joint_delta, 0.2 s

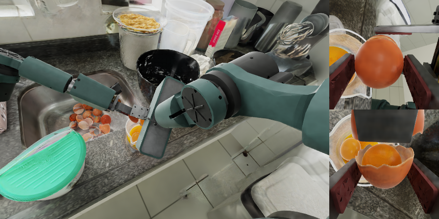R joints 100 122 103 107 21 26 -42, 514 -142 138, 51 -7 -86, 68 -57 45, 42. L joints -60 131 -94 67 90 -83 -114, 539 -104 150, -45 -80 -40, -61 -5 79, 43. Base. Head -26 54. Camera 301 -23 493, 51 -38 -77, -41 -90 18

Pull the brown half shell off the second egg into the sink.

R497498495498497507497499 L501495503500504496499498 B500500500 E500500
